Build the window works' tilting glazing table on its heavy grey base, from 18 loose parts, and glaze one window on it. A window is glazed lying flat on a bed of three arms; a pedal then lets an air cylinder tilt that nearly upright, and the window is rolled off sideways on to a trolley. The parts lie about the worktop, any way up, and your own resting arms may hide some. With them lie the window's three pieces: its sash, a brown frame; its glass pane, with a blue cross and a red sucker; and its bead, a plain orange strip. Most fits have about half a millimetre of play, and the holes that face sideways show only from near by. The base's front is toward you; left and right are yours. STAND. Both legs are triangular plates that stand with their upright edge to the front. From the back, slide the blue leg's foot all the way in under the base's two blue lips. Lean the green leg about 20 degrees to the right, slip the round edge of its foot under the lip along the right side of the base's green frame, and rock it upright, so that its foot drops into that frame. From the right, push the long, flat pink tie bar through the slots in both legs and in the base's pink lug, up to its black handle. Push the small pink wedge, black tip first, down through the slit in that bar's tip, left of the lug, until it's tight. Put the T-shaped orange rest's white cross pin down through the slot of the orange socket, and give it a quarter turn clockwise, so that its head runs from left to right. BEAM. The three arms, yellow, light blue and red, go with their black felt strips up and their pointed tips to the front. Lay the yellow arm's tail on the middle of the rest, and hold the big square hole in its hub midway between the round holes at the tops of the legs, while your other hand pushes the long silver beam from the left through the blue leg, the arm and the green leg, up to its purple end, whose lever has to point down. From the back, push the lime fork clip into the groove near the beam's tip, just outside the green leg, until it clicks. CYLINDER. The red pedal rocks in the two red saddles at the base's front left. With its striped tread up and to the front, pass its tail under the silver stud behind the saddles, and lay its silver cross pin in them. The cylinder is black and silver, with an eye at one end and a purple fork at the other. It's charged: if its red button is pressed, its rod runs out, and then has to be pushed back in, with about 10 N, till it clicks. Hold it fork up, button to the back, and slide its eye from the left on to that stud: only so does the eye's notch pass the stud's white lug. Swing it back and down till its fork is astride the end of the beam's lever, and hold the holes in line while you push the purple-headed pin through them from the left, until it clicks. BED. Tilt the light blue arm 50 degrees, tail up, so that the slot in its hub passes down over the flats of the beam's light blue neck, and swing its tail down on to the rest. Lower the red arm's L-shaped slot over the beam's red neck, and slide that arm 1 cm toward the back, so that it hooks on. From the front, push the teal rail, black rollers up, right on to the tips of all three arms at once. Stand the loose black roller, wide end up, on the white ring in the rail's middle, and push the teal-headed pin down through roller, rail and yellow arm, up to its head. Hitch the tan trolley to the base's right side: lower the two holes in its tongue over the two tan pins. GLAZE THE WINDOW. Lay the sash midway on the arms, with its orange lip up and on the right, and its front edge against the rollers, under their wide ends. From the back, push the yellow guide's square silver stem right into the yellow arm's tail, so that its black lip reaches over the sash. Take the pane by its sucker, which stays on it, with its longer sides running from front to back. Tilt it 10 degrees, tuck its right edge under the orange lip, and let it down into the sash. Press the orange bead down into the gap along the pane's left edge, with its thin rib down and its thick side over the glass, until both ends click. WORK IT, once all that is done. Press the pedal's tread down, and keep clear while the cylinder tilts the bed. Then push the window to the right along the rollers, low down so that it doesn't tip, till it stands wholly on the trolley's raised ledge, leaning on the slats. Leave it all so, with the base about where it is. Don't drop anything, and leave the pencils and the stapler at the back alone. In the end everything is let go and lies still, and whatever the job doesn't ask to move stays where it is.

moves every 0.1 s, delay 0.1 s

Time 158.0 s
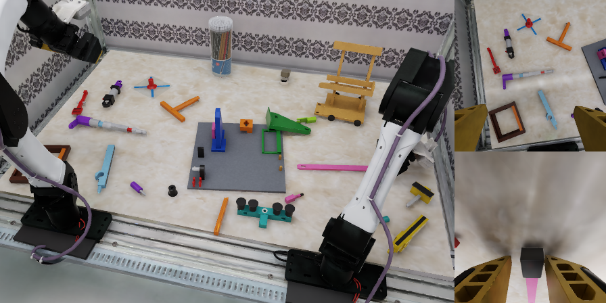C543 R593684430477597503494501400034 L406612457517586549592504461092

R501500496 L509466524506504499500
R502495497 L512467527507505499500
R502490497 L515469528507506498500
R503484497 L519470529507508498500
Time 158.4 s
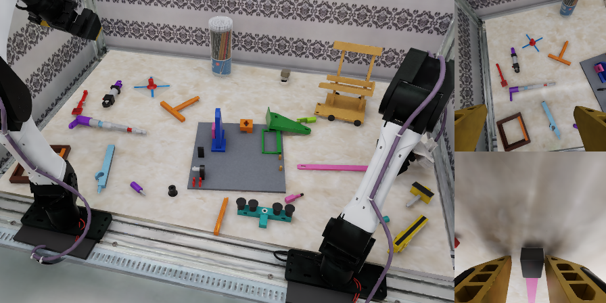C543 R593684430477597503494501400034 L407602465519581555591507460092

R504485497 L515481520504506498500
R503479497 L519484521503508498500
R503474497499500501500 L523484524504509498500
R503470497 L529480531506511497500
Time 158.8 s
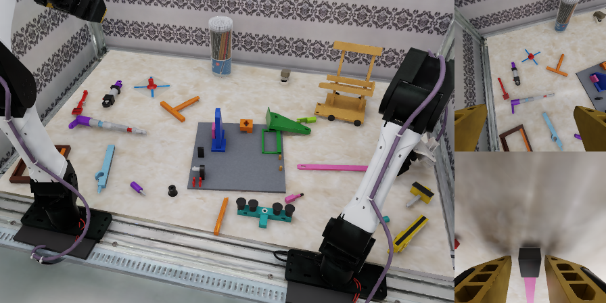C543 R594683429479598501494499400034 L412594473524577560589507454092

R503470498 L533485533505513497500
R501472498501499501500 L537489533505514496500
R500473498 L539491532505514496500
R498471499503495500500 L542496530504514496500
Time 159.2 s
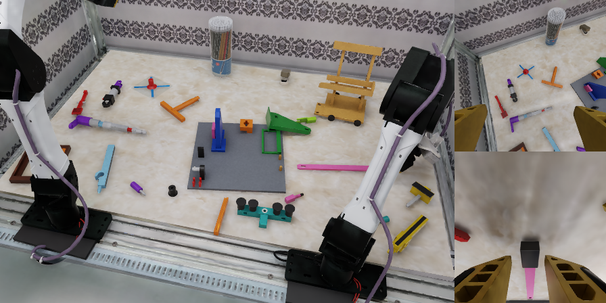C543 R595680429478598499495498400034 L421590482534573559583506445092

R497468500505493499500 L544496531505515496500
R496466500506491499500 L546498531505515496500
R494461501508488497500 L547501530506515496500
R492458500509485497500 L548504528505515495500
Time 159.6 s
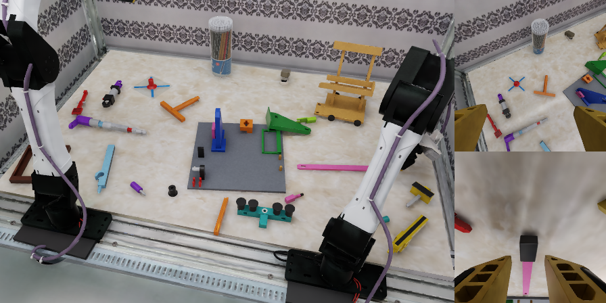C543 R595677429479598500502501400034 L433591490544572554575504434092

R491458500510483496500 L548505526505514495500
R489459498509482496500 L549505525505514495500
R486462496508481497500 L550508523505514495500
R484464494507481497500 L550510521505514495500
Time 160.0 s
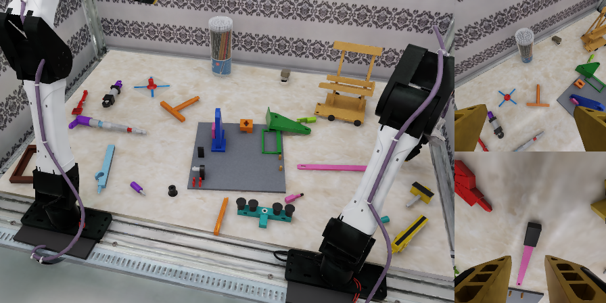C543 R594668430484598506517509402034 L446595495553570548566501425092

R484466493507481497500 L550512519504514496500
R483466492507481497500 L550514517504514496500
R483466493507482497500 L550515516504513496500
R483467492507482496500 L549518513503513495500
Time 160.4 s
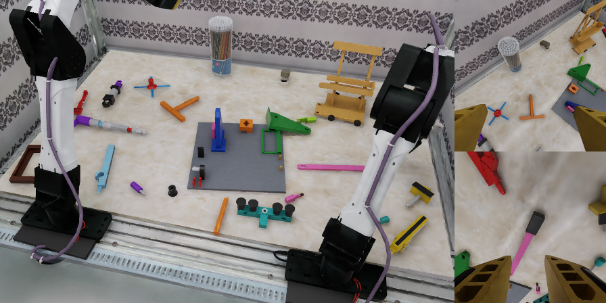C543 R592662429487599510534514407034 L459600498560569541557499418092

R483467492507482496500 L550519511502513495500
R483468491507482496500 L549523510501513496500
R484468492507482496500 L550527508501513496500
R483469491507482496500 L550527506501513496500
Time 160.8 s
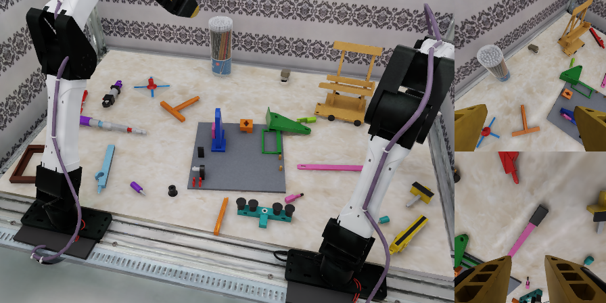C543 R589656428490599514549517415034 L471607499566568532548495412092

R483470491507482495500 L549524504502513496500
R482470490507482495500 L548529502500513496500
R482470490508482495500 L548534502499512497500
R483471490508482495500 L546534500499512496500
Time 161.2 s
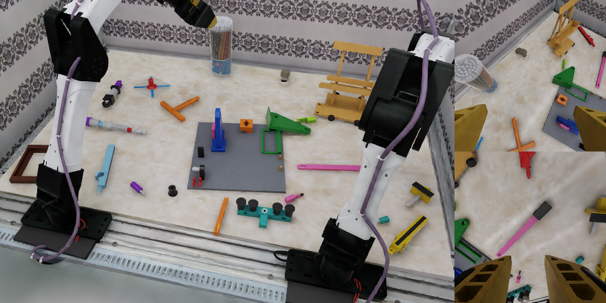C543 R587651427492598517562518423034 L482613498570566525539494408092

R483472489507482495500 L546535497500512497500
R482473490507482495500 L545537495499512497500
R482473490507482494500 L544539495499512497500
R482474489507482494500 L543542493498512497500
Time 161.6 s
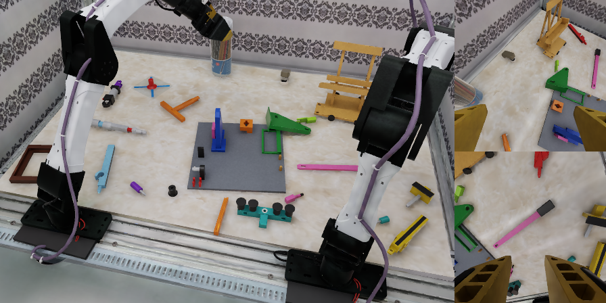C543 R583644424495597522575518437034 L494622496574565516528491405092

R482474488507482494500 L542545491498511497500
R483475488507482494500 L541544490498511497500
R482476488507482494500 L540544488498511497500
R482476488507482493500 L539544488499511497500
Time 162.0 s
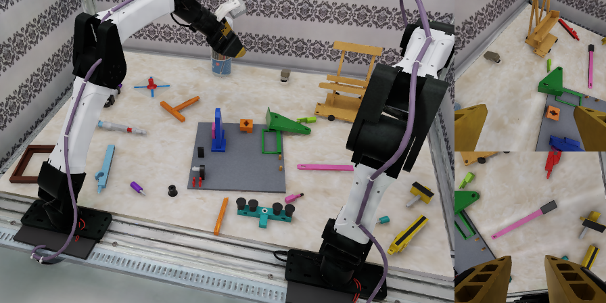C543 R580639422498596526585516450034 L503632492576565507520487403092

R482476488507482493500 L536546487498511498500
R483476488508483493500 L534548486498510498500
R483477487508483493500 L532550484498510498500
R483479487507484494500 L530549483498509498500
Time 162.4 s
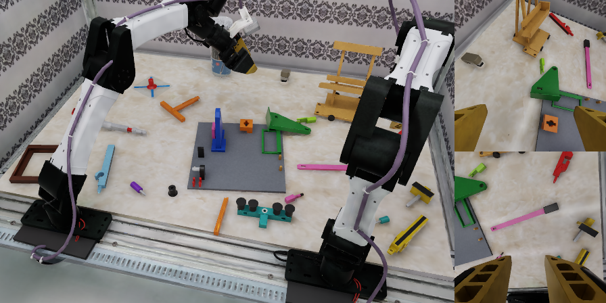C543 R577635419500595531593511464034 L511644488576565499512484402092

R483479488507484494500 L527549482498509498500
R483480488507484493500 L524550482498508498500
R485483490506487495500 L519543485498507498500
R486484490506488495500 L516542486499506498500
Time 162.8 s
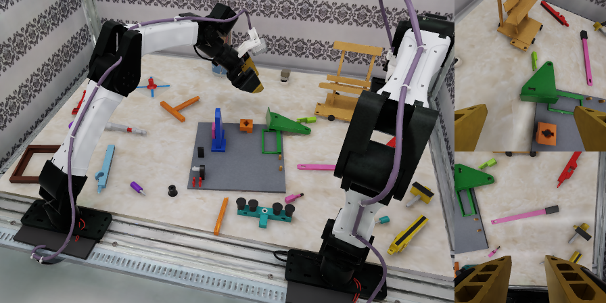C543 R574631416502594535597506477034 L516655482576565492507481402092

R487485491506490496500 L514538487499506498500
R488487493506491496500 L513533488499505499500
R488486493506492497500 L512529489499505499500
R489487494505492497500 L510529489499505499500
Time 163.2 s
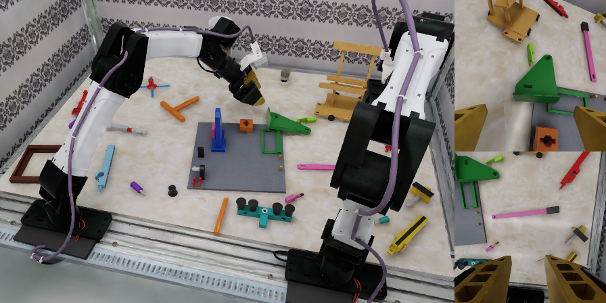C543 R572630414503593537599503484034 L517661480576564490505480402092

R490488494505493497500 L508531489499504499500
R490488495505493498500 L507531489499504500500
R490488495505494498500 L508528490499504500500
R490488495505495498500 L509524491499504499500
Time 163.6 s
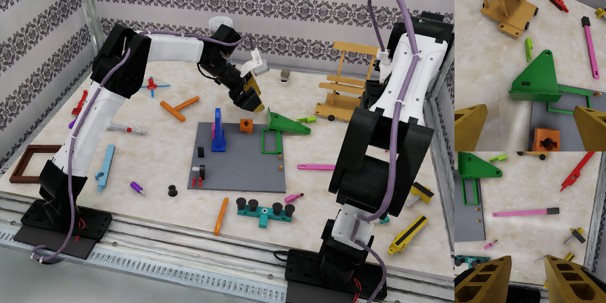C543 R571629413503593538599501489034 L517666479576565489504479402092

R491489496505495499500 L508523491499504499500
R491489495505495499500 L506526490498503500500
R491489495505495499500 L505527490498503500500
R491489495505496499500 L506524490499503500500
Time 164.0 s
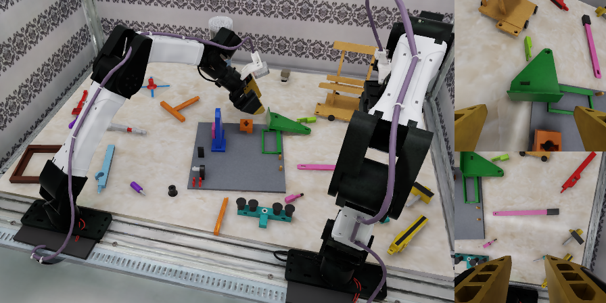C543 R571628412504592538600499492034 L517668478576564489503479402092

R492490496505497499500 L507520492499503500500
R492491496504497499500 L508516493499503499500
R492491497504498500500 L508515493499503499500
R492491497504498500500 L507515493499503500500
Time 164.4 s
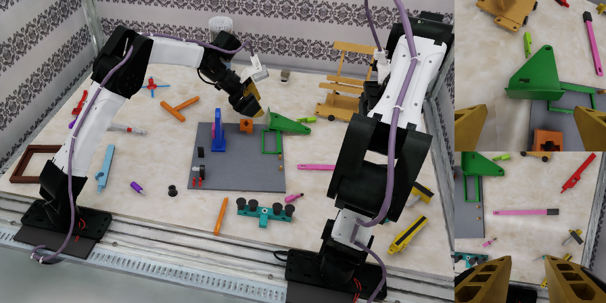C543 R570628412504592539600499493034 L517669478576564489503480402092

R494492498504498500500 L507516492499503500500
R496494499503499500500 L506515493499503500500
R497497501 L504511495
R497499502 L501505498
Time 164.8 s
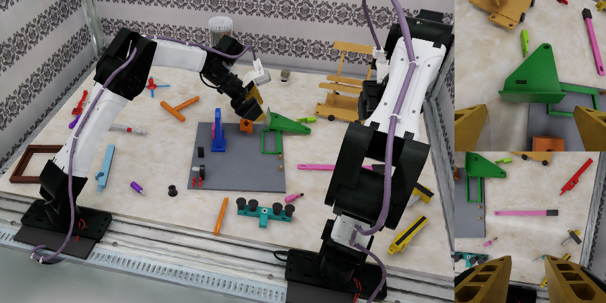C543 R569626411505591541600497494034 L518673476576564487501479402092

R498499502
R499499502
hold
hold
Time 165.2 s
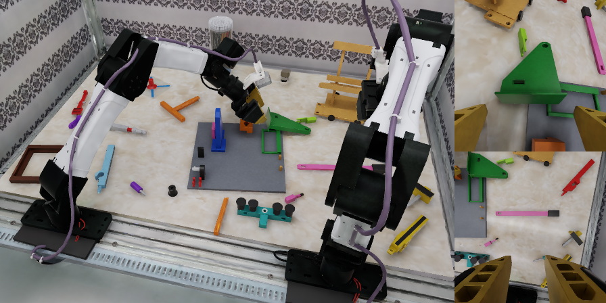C543 R569626411504591542600498494034 L519673476576564486500479402092

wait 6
L503503500
L507506499
L510509500
L513511499500499501500
L514510499
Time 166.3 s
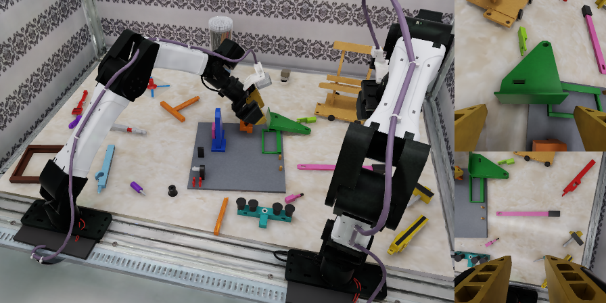C543 R569626411504591542600499494034 L519676475575564485500478402092

L516505500
L515500504502498499500
L514498506503497499500
L514500506502497499500
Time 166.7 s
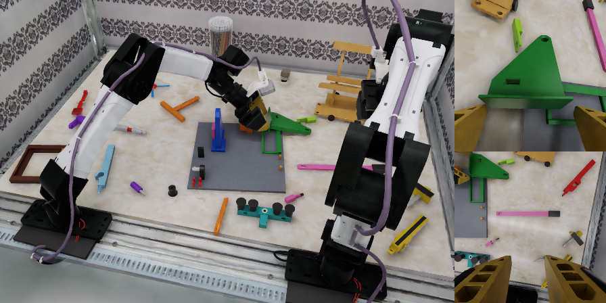C543 R569626411504591542600499494034 L521679474575564484499477403092

L514501505502497500500
L514502505502497500500
L513502505502497500500
L511500505502497500500
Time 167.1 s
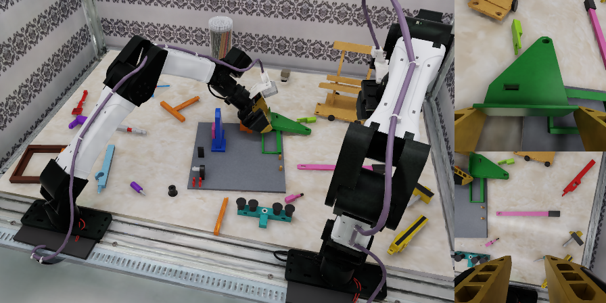C543 R569626411504591542600499494034 L523680473575564484499478403092

L510498506502497500500
L509497506502497500500
L508497506502498500500
L508498506502498500500
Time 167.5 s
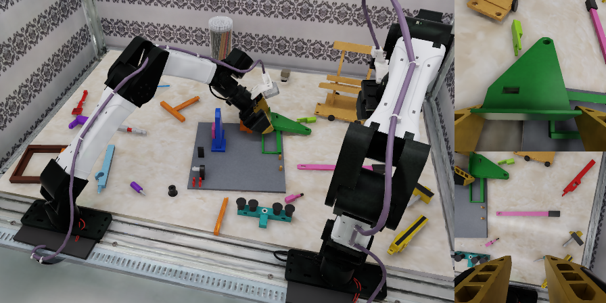C543 R569626411504591542600499494034 L524680473575564484499478402092

L507498505
L505499503
L503499502
L502499502
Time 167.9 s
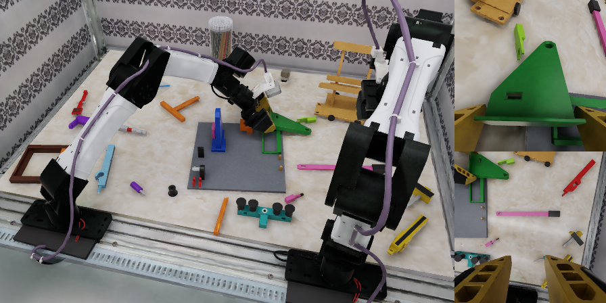C543 R569626411504591542600499494034 L526680474575564486500479402092

hold
hold
hold
L499501500500500500460
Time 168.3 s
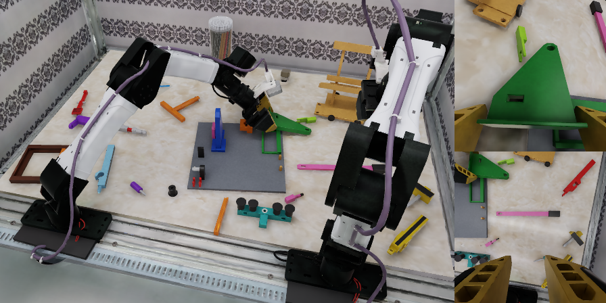C543 R569626411504591542600499494034 L526680475575565487501480402092

L499500500500500500460
L499501500500500500460
L499501500500500500460
L499501500500500500460
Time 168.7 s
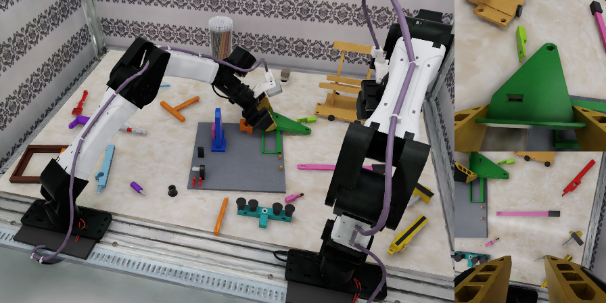C543 R569626411504591542600499494034 L526680475575565487501480402084

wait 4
R496500510503501501507 L499491500
R492501520506503502507 L499481500
R486499532510505504500 L499475499
R484500539513508506500 L499469500
